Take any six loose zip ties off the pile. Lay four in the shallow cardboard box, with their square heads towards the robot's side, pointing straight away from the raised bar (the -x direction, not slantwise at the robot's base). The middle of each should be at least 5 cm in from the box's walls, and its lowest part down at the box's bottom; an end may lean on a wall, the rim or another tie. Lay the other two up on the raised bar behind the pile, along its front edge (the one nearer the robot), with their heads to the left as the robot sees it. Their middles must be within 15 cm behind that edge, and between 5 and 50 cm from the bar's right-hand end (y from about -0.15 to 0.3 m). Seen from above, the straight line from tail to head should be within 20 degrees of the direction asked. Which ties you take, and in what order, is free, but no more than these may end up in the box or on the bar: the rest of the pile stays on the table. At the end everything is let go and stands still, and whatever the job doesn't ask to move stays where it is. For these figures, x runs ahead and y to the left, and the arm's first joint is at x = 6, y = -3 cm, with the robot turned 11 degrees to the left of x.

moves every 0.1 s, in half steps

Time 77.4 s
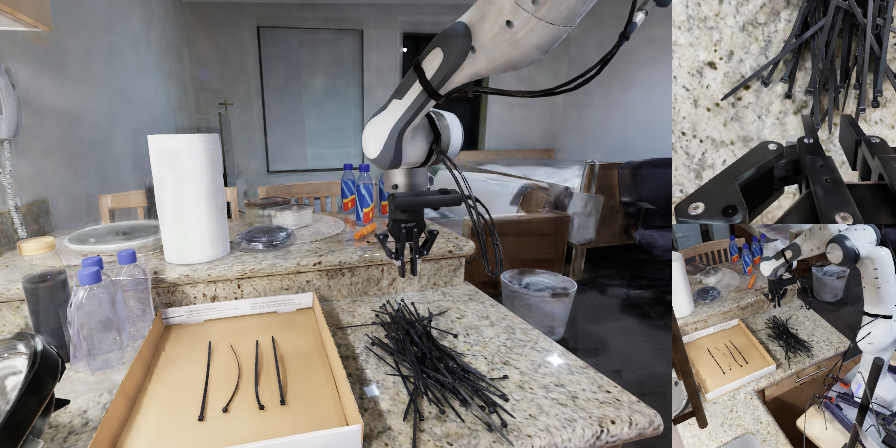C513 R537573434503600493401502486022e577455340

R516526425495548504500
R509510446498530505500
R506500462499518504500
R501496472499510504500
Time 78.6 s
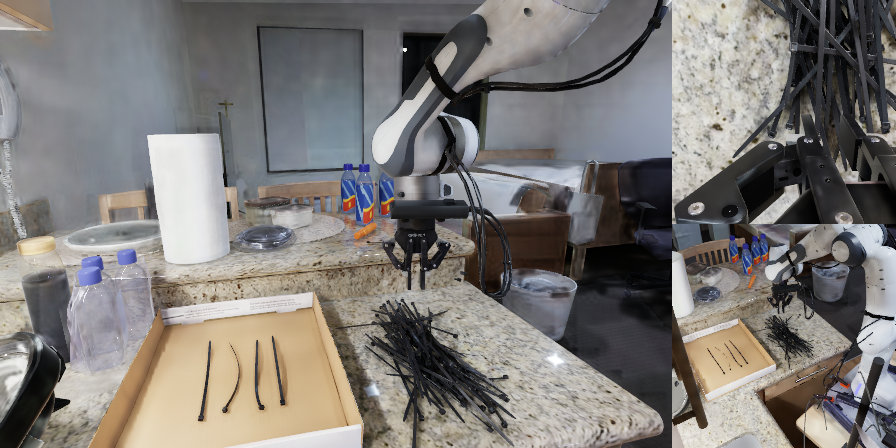C513 R539575425500600491400500504022e579452335

hold
hold
hold
hold
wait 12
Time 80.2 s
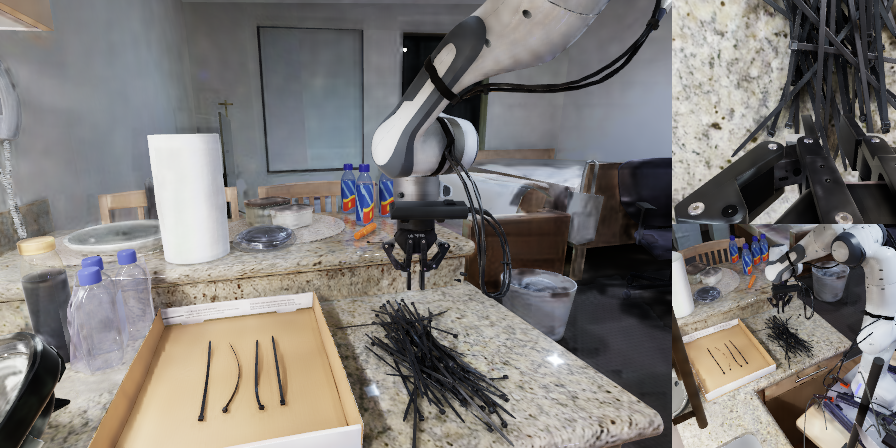C513 R539576426500600491400500503022e578452335

hold
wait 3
R501512497
R499528498500498500500
R499538498
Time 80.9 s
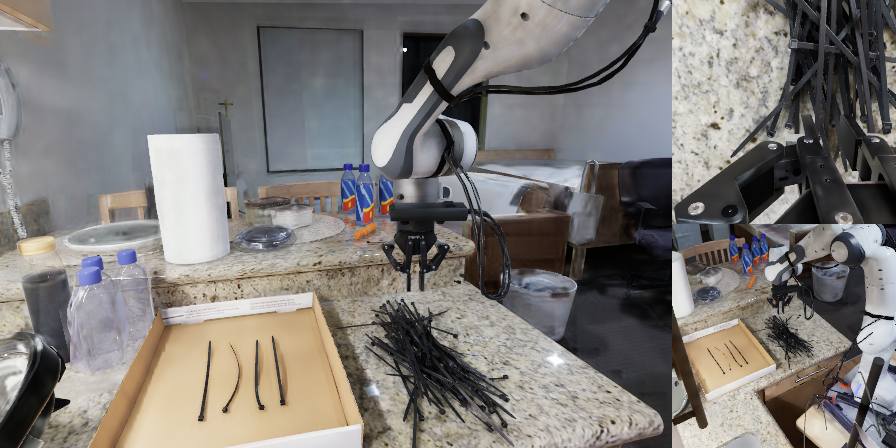C513 R539577426500600491400501503022e578452336

R499542498
R499540496
R498532494
R498520494
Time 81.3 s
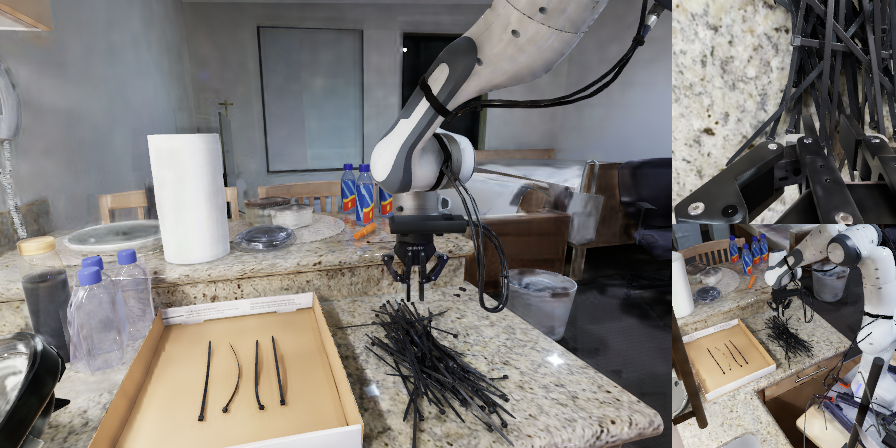C513 R539583426501600491400501502022e577454339

R499516492
R499516492
R499518490
R499518490
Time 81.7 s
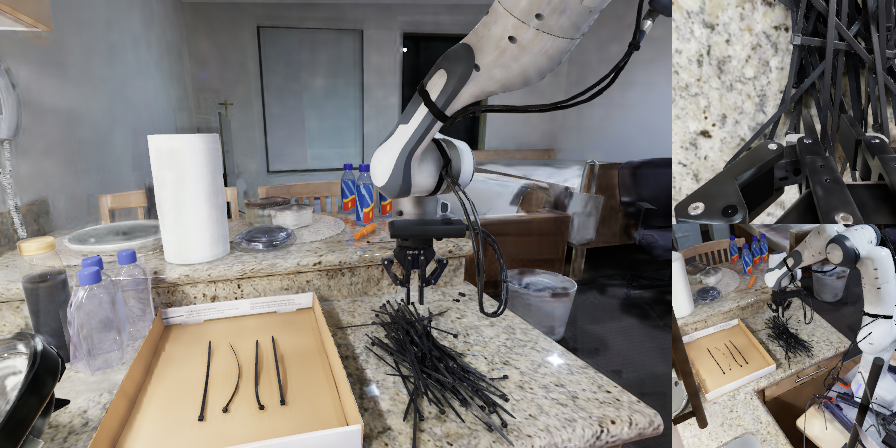C513 R539584427501600491400501502022e576455340

R498518488
R499512490
R501508489
R501504489
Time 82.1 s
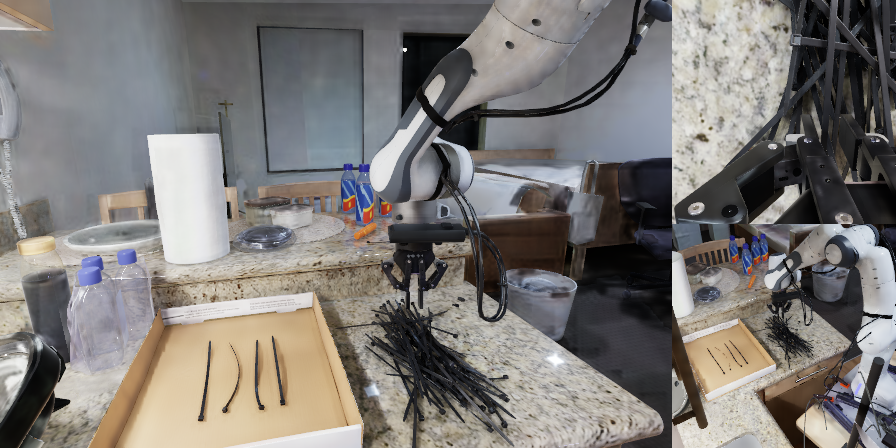C513 R539586426501600491400501502022e576456341

R501502489
R501502489
R501502489
R501500489
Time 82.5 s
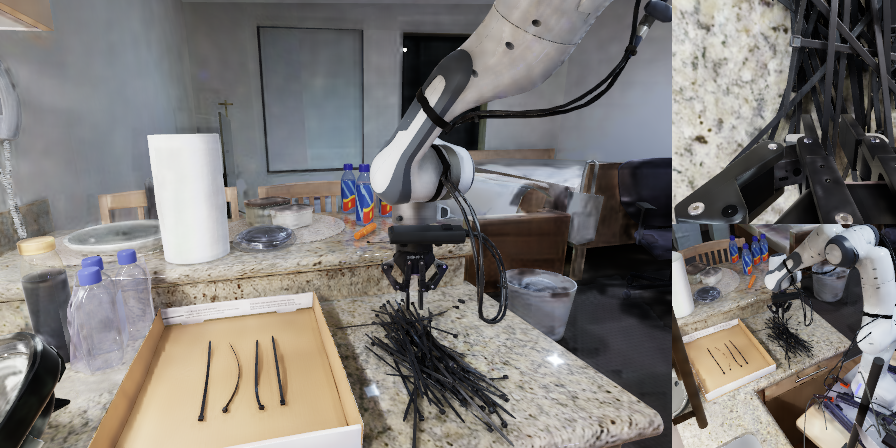C513 R539587426500600491400501502022e576456341

R501498491
R502494493
R501492496
R501492497
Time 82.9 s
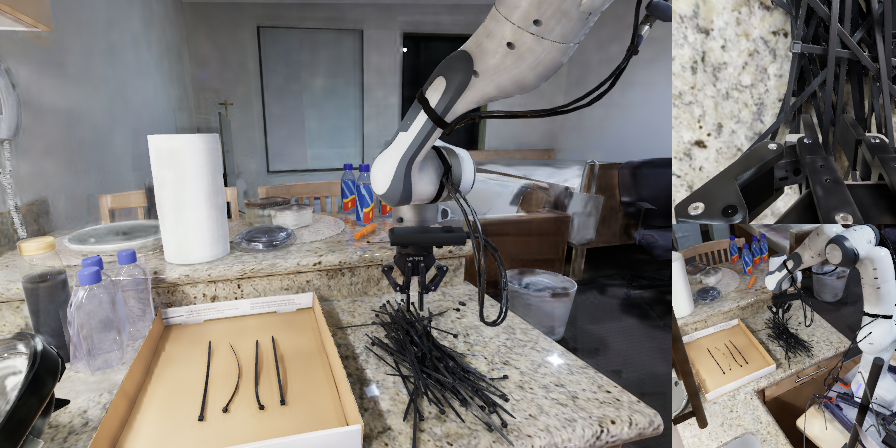C513 R539587425500600491400500502022e576455340

R501494497
R501496497
hold
hold
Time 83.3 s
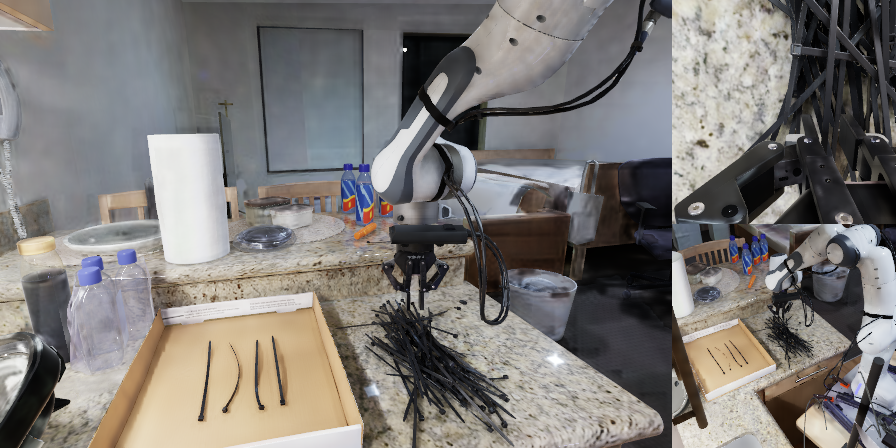C513 R539586425500600491400500502022e576455339

hold
hold
R501502502500500500479
R501502502500500500479
R501502502500500500482
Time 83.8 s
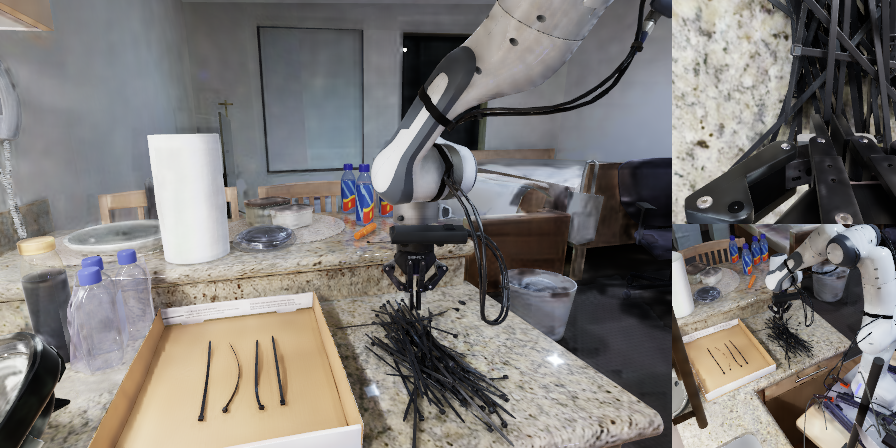C513 R539587425500600491400500502006e576455339

R501502502500500500491
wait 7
R501492502
R499484503
R498466501
R498448501
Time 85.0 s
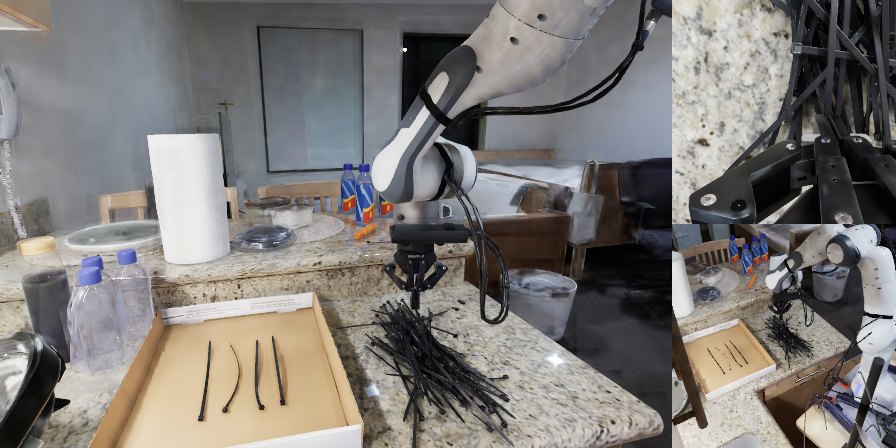C513 R539585425500600492400500502004e577454339

R500434500
R501426497
R503442497
R503462497
